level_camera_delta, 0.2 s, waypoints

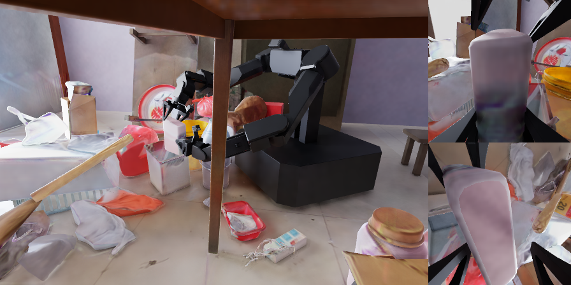R -203 329 1195, -44 85 -28, -63 -52 -58, 73. L -153 411 1153, -75 -13 65, 65 1 76, 41. Camera 731, 0 34 94, 100 0 0

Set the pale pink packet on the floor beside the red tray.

R514446534499499500509 L502500498501499497482
